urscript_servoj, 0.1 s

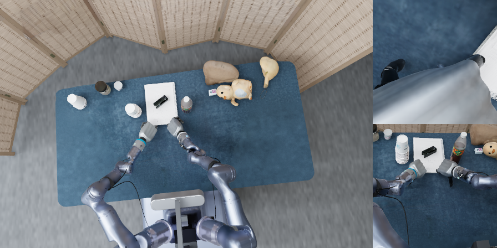R joints 91 -101 -1 -57 -4 21 -69, 499 -5 28, -3 -15 -99, 87 49 -10, 93, tips 19 64 141, 24 142 151, -9 77 98, -18 85 79, -40 99 85. L joints -59 -86 -9 -71 47 23 59, 489 185 27, 4 29 -96, 77 -61 -15, 98, tips -18 66 132, -10 154 142, 9 86 83, 29 82 78, 45 94 67. Camera 323 -24 1411, 15 -2 -99, -8 -100 1
servoj([1.5904, -1.7666, -0.0156, -0.9903, -0.0744, 0.3723, -1.2060]) # right
rq_move(12) # right
set_thumb([0.019, 0.064, 0.141]) # right
set_index([0.024, 0.142, 0.151]) # right
set_middle([-0.009, 0.077, 0.098]) # right
set_ring([-0.018, 0.085, 0.079]) # right
set_little([-0.040, 0.099, 0.085]) # right
servoj([-1.0278, -1.5056, -0.1651, -1.2419, 0.8238, 0.3932, 1.0245]) # left
rq_move(16) # left
set_thumb([-0.018, 0.066, 0.132]) # left
set_index([-0.010, 0.154, 0.142]) # left
set_middle([0.009, 0.086, 0.083]) # left
set_ring([0.029, 0.082, 0.078]) # left
set_little([0.045, 0.094, 0.067]) # left

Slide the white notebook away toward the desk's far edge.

servoj([1.5925, -1.7553, -0.0178, -1.0188, -0.0694, 0.3886, -1.2058]) # right
rq_move(1) # right
set_index([0.023, 0.141, 0.151]) # right
servoj([-1.0321, -1.4918, -0.1561, -1.2628, 0.8106, 0.4055, 1.0339]) # left
rq_move(18) # left
set_thumb([-0.018, 0.065, 0.132]) # left
